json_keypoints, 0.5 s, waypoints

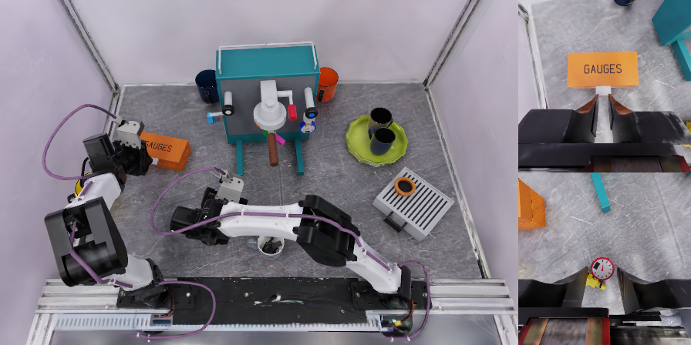R 218 137 54, 75 -8 -66, -26 -95 -18, 60. L 371 372 94, 80 -20 -57, -24 -97 0, 17. Camera -162 11 952, 49 3 -87, 1 -100 -2
{"right": {"points": [128.3, 146.4, 132.8, 228.3, 174.7, 60.6, 207.6, 98.7, 46.6]}, "left": {"points": [275.7, 395.7, 162.3, 366.7, 353.6, 93.8, 375.8, 389.7, 93.8]}}

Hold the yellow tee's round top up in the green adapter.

{"right": {"points": [128.7, 146.2, 134.2, 229.2, 174.4, 62.6, 208.3, 98.3, 48.3]}, "left": {"points": [275.8, 395.7, 162.4, 366.9, 354.2, 93.9, 375.7, 389.1, 93.9]}}
